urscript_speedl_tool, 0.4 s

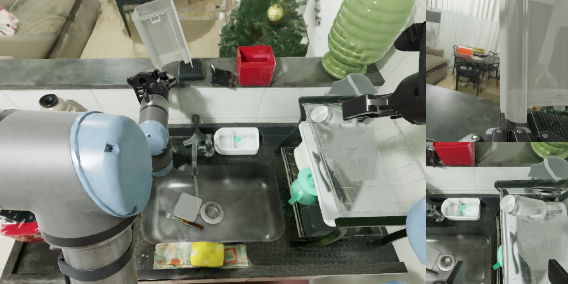R 301 354 299, 1 87 49, 100 -2 2, 88. L -172 534 620, -10 17 98, 97 -22 14, 4. Camera 901, 1 84 55, 100 -1 0

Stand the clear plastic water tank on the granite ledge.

speedl(in_tool([0.000, 0.000, 0.000, 0.00, 0.00, 0.00]), a=5) # right
rq_move(0) # right
speedl(in_tool([-0.008, -0.166, 0.060, 0.18, 0.25, 0.31]), a=5) # left
rq_move(255) # left
